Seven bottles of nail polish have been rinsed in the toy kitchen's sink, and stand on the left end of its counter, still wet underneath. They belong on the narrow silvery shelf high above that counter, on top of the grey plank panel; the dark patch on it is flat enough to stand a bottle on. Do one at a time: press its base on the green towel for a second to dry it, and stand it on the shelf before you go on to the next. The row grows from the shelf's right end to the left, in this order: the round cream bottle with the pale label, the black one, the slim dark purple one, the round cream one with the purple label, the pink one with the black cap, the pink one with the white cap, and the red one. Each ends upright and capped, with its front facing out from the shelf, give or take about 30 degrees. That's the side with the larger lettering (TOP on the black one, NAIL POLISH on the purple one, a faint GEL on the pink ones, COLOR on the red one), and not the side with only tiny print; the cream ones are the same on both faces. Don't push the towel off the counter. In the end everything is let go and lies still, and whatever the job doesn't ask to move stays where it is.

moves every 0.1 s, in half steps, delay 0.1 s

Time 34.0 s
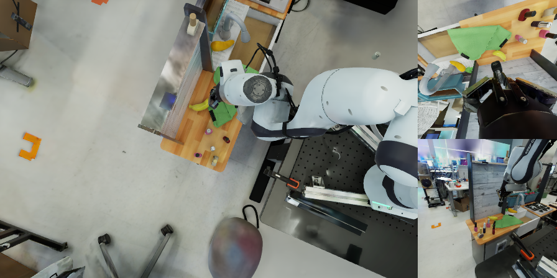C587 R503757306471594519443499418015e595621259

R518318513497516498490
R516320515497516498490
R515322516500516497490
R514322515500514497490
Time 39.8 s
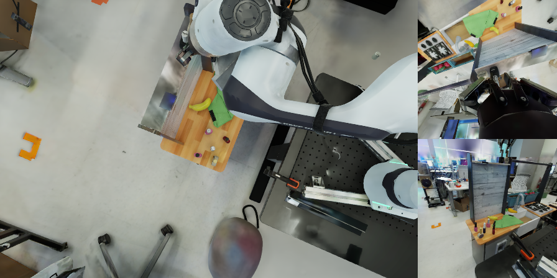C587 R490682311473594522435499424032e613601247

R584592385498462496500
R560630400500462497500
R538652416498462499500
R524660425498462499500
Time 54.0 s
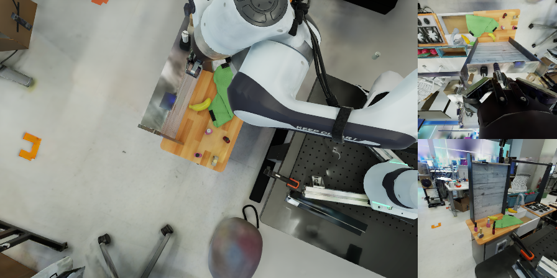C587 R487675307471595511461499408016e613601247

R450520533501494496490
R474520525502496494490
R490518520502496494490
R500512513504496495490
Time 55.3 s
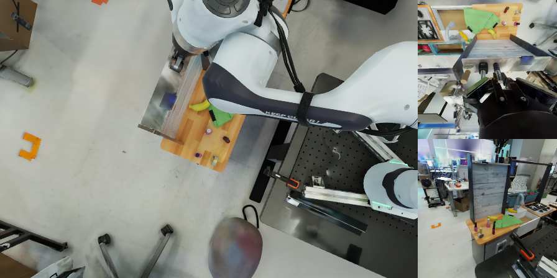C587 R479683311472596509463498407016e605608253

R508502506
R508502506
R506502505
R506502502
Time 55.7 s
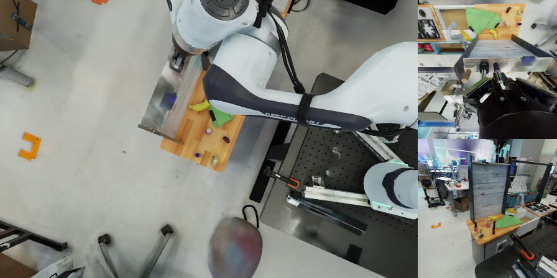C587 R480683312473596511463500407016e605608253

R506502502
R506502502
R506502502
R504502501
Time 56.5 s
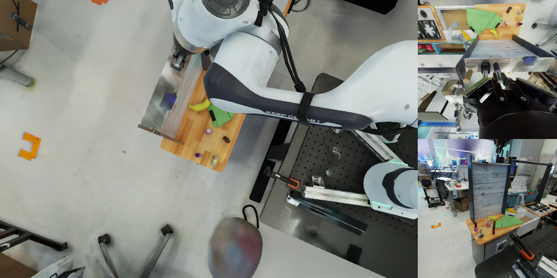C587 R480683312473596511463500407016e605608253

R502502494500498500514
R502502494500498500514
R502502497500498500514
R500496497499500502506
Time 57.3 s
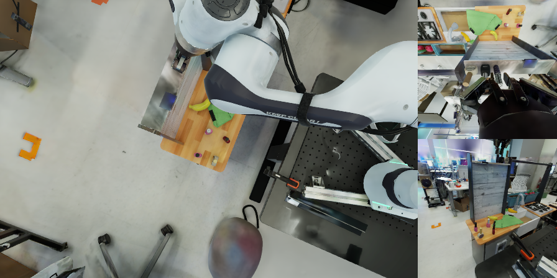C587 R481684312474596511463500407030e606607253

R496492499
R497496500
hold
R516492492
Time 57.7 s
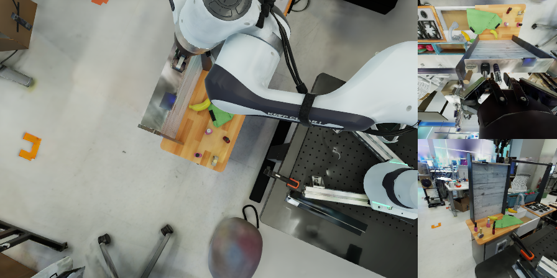C587 R481683312473596511463501407030e606607253

R538484483
R570482450498498499500
R597484418
R606518389501494496500
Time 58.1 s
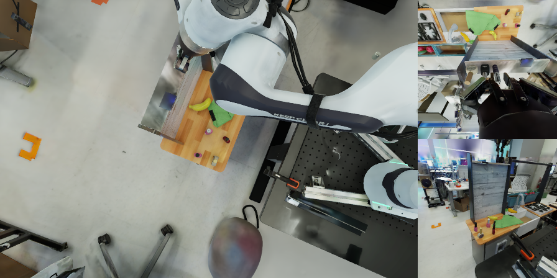C587 R485681308473596510462499408030e610603250

R609550372502492494500
R589600379500492493500
R568636393500494493500
R548656409499496494500
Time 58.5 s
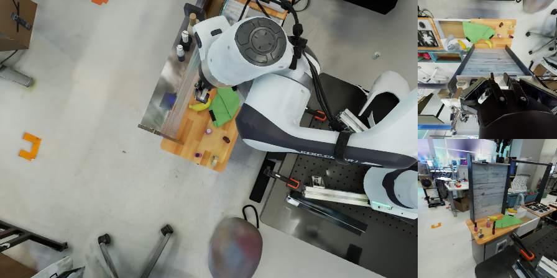C587 R496690290475596508466500406030e618597242

R534662418
R523662422501498496500
R515660424
R509662424501498496500
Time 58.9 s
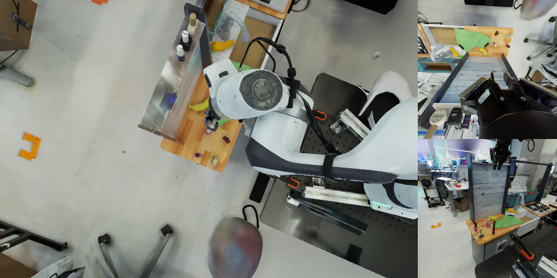C587 R500714277477597507468499405030e615598242

R505662426501498496500
R503662430501496496500
R502664431501496496500
R502664431501496496500
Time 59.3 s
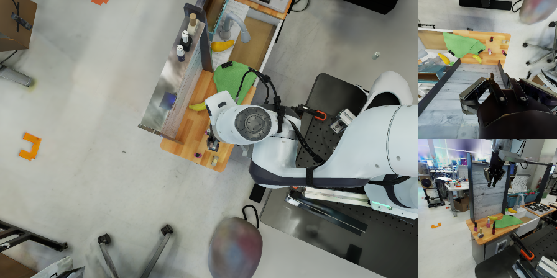C587 R502737265479598505470499405030e605604244

R500666430502498494500
R500666430502498494500
R500666430504496495500
R495656436
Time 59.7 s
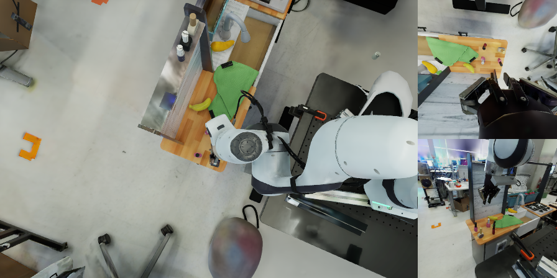C587 R504761252482598504472498404030e593614243

R495648444502496497500
R494628455
R495610466
R496584482
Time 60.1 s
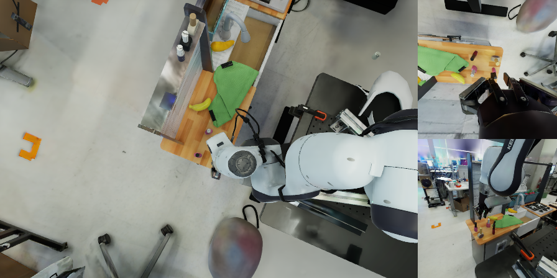C587 R506780242483599502473497404030e582625239

R498564489506498499500
R497540498506498499500
R495524504506498499500
R493512510
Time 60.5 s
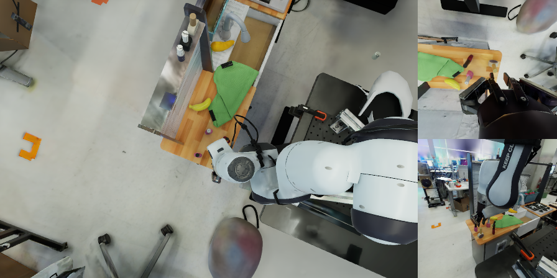C587 R506786240484599502473498404030e578631237

R493510510
R496510509
R497510508
R498510506
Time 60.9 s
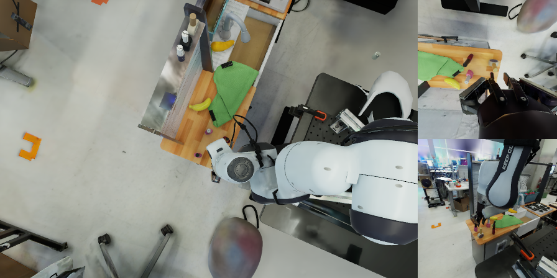C587 R506786241483599503473499404030e578631237

R498508503
R499506502
hold
hold
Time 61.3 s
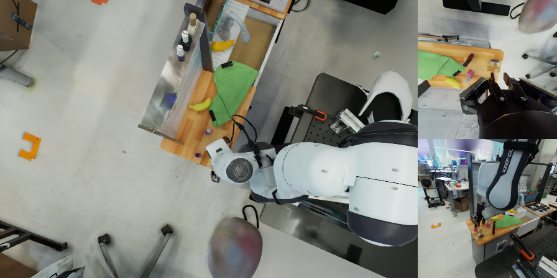C587 R505788241483599505474500404030e577632236

hold
hold
hold
R499512502500500500516
R496528502500500500516
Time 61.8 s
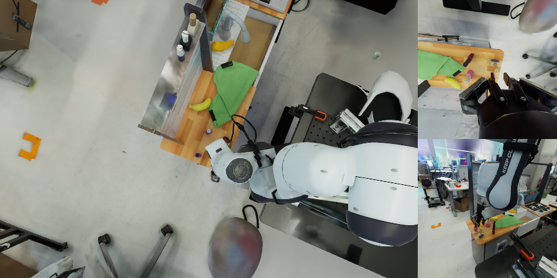C587 R505788241483599505474500404032e577633236

R496542502500500500515
R496554499500500500505
R496558499
R494558498
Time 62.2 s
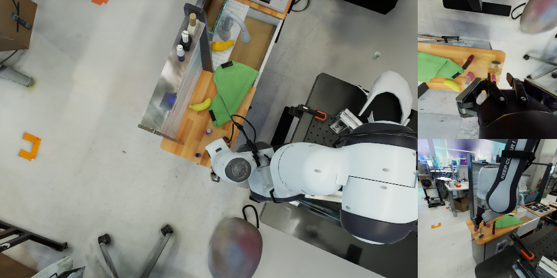C587 R506794241485599505474501404047e575637236

R497548498
R497538498
R497522498
R496510499
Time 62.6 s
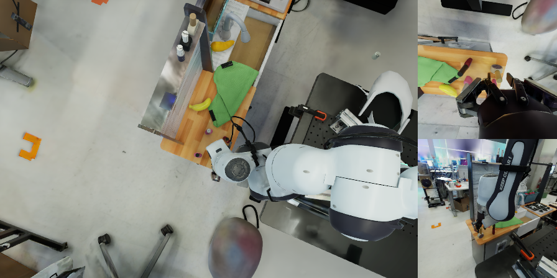C587 R507800241485599505474501403047e573642235

R493502500
R494500501
R496500499
hold
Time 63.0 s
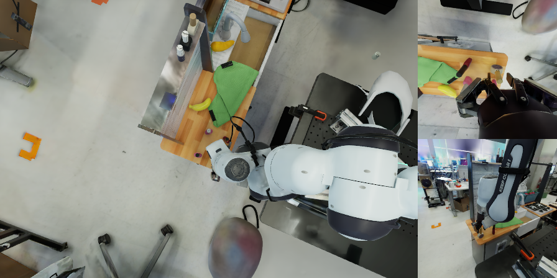C587 R506800241484599505474501403047e572643235

hold
hold
hold
hold
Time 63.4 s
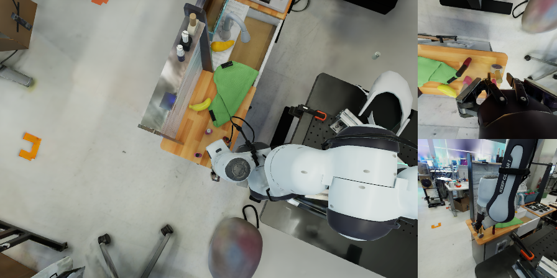C587 R506800241484599505474500403047e572643235

hold
hold
R500500500500500500460
R500500500500500500460
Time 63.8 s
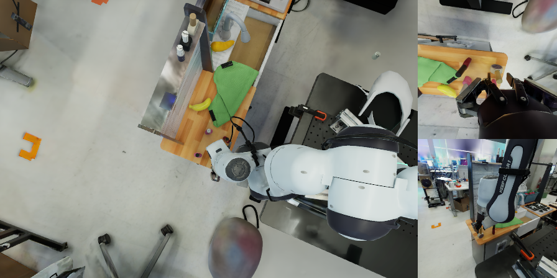C587 R506800241484599505474500403044e572643235

R500500500500500500460
R500500500500500500467
R500500500500500500476
R500500500500500500485
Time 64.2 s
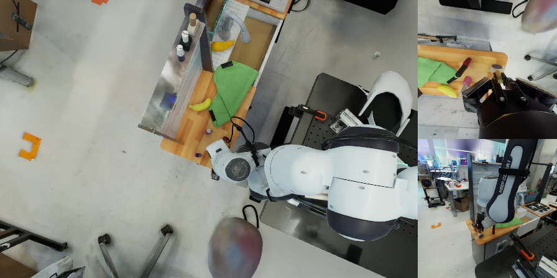C587 R506800241484599505473500404016e572643235

R500500500500498500485
R500500500500498500485
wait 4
R507476500
R513454500
R514406498
R516360499
R517320508
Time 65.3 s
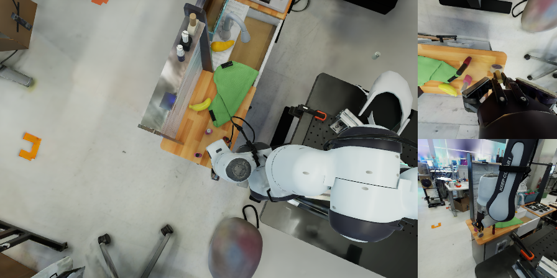C587 R504795241482598505473500404016e575637236

R524300518
R534344568499500494490
R543398615499500494490
R554462651498500493490
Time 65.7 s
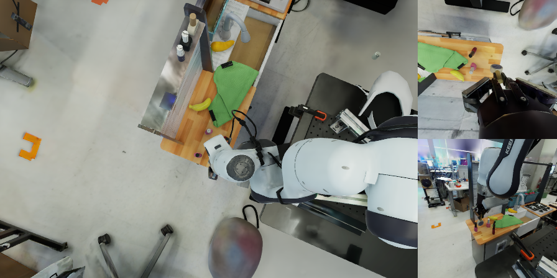C587 R503772248481598506473500404016e584624241

R556506665498500493490
R552526664498498493490
R541532656
R525544646
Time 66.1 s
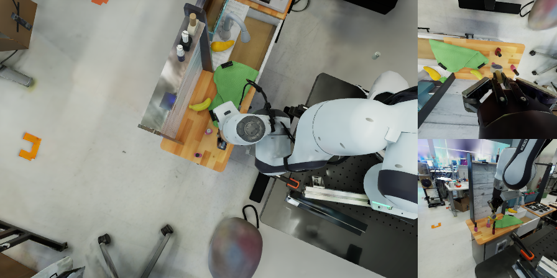C587 R512774276483598506472501404016e590624255

R516554642
R506580602
R498602563
R490604523
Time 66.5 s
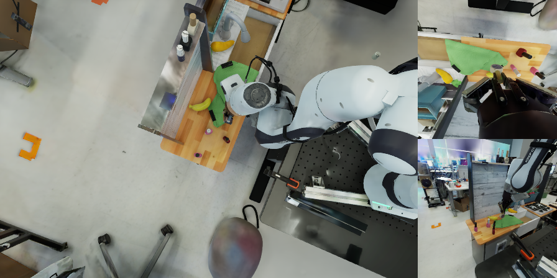C587 R517784295484599506472501404016e590632266

R484596501
R486572499
R490550503
R495532506
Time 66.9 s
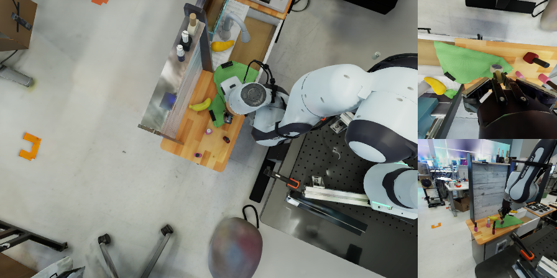C587 R517798293485599503472499404016e587642270

R498522506
R502516504
R505514504
R505512504
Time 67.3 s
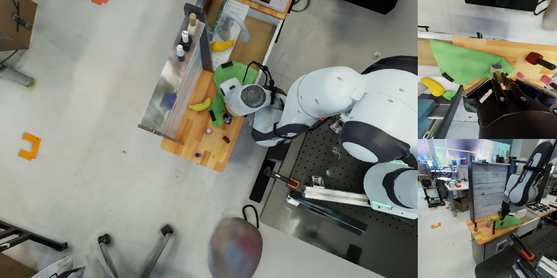C587 R516799293483599504473499404016e586644269

R505512504
R506512502
R506512502
R506512502
R506512502
R506512502
R506512502
R506512502
R506512502
R506512502
R506512502
R506512502
R506512502
R506512502
R506512502
R510490500
R515468496
R508424496
R501378496
R488334496
R482306494
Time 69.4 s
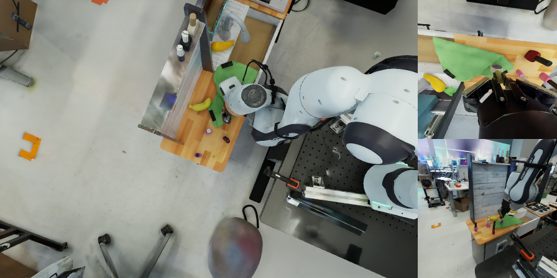C587 R514791294482598505473500404016e588638268

R482294491
R484294491
R486300489498500496490
R486308489
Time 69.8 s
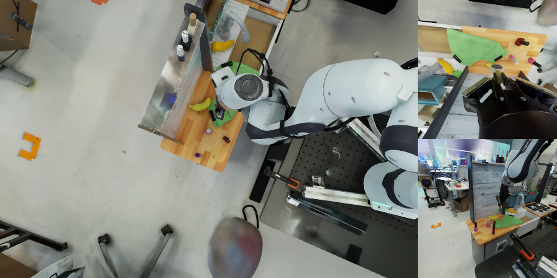C587 R506764295481598506472500404016e596623265

R486312489498500499490
R483314490
R482316491500498500490
R476314495
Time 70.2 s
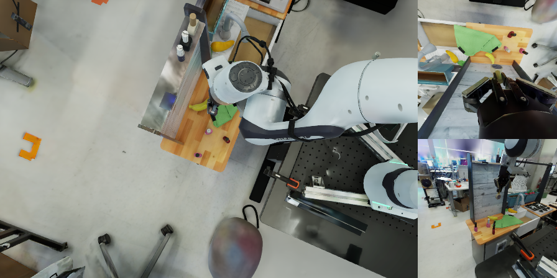C587 R500739295480598506472500404016e604612259

R476314495502498501490
R478314496
R486314495
R494312495
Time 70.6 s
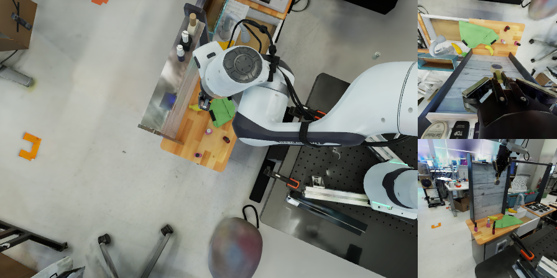C587 R494713295478597507471501404016e610604253

R501316496
R505320496
R498342499
R490362503
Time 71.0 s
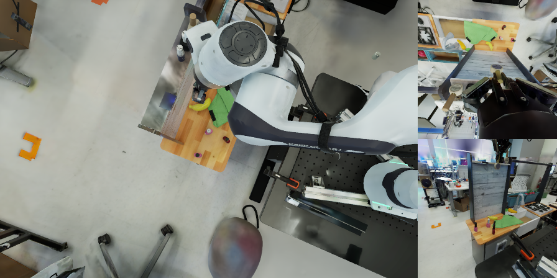C587 R492688296478597508471501404016e614600248

R470406510
R450440517
R433474522
R423496530
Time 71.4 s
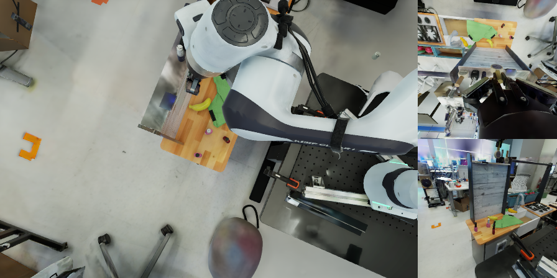C587 R487676298478597507472501404016e612602249

R433508532
R447512530
R468512523
R485510516
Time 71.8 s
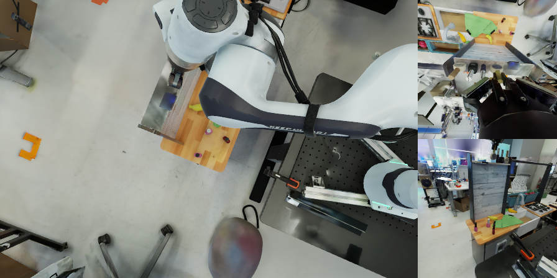C587 R478681301478597505473499404016e605608254

R497504508
R502498504
R503494502
R505496504
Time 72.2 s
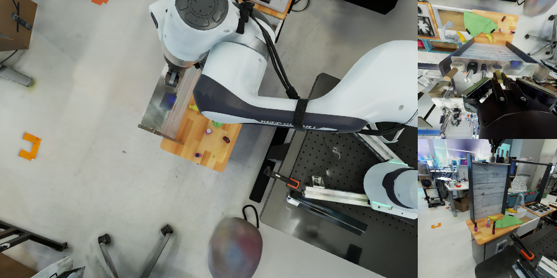C587 R477684302478597505473499404016e603610256

R505500504
R505504504
R505504504
R505504504
R505504504
R505504504
R505504504
R505504504
R505504504
R505504504
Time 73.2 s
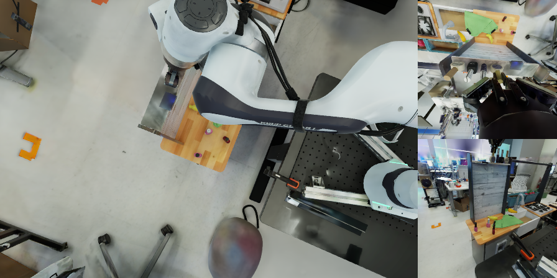C587 R477684302479598506474500404016e603611256

R505504504
R505504504501502498514
R505504504501502498511
R505504504501502498511
hold
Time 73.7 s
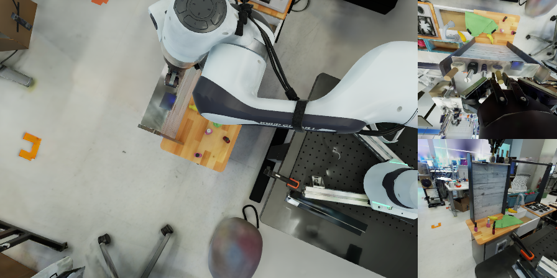C587 R477685303479598506473500404027e603611256

R501494498
R500490497
R500490497
R501490498
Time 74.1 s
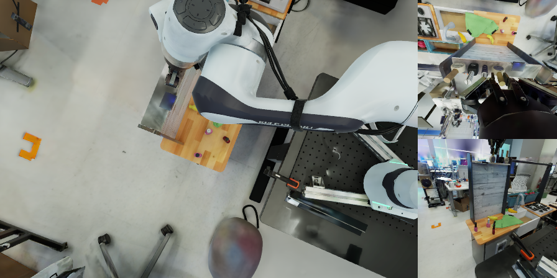C587 R477685303480598506473500404027e603611256

R501490498
R503492500
R503494500
R522490494
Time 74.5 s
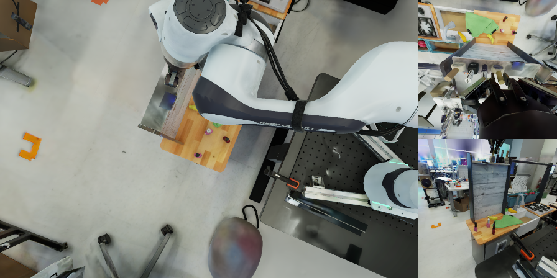C587 R477684303479598507473501404027e603610255

R541486488
R573484460499492502500
R599484432498486503500
R606518402496472502500
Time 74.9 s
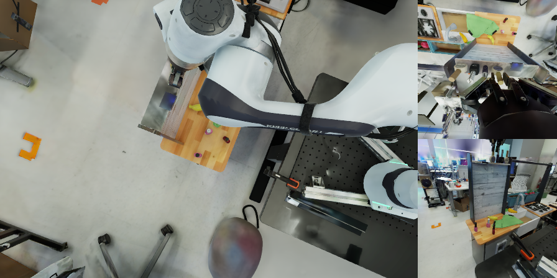C587 R482681300478597507474501404027e608606252

R607550385499462502500
R579602394499458502500
R551638408498456503500
R526658425498458503500
